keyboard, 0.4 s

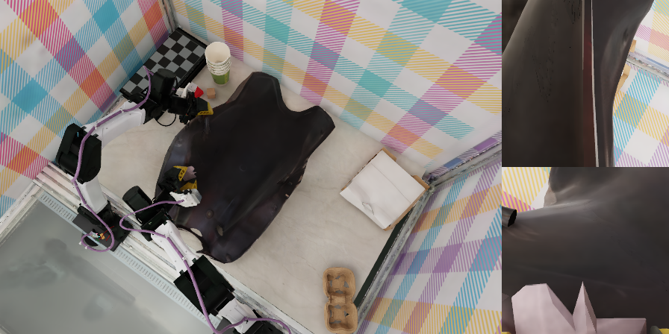R -195 1115 314, 54 25 80, 39 77 -51, 49. L -136 1118 529, 89 45 -3, 44 -84 33, 9. Camera 1293, 0 96 29, 100 0 0

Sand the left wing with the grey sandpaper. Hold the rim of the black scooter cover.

R> d24 f48 s23 k3 e2 l2 x42 L> x9
